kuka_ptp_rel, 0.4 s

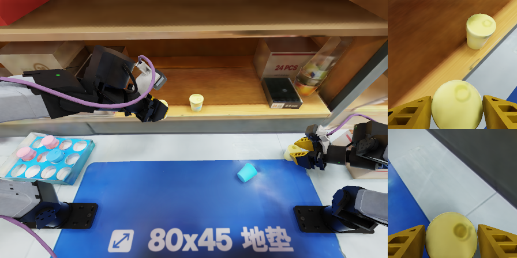R joints -26 68 18 -25 -54 -72, 210 -353 53, 49 66 -57, 81 -59 1, 47. L joints -48 79 61 -23 -4 -3, 277 112 202, 55 -51 -66, -68 -73 0, 46. Camera -82 -3 555, 60 2 -80, 1 -100 -1

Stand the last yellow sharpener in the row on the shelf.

R: GRIP(3.1)
L: PTP_REL {A1 -0.24, A2 0.11, A3 0.03, A4 0.04, A5 -0.32, A6 -0.02}
L: GRIP(0.0)
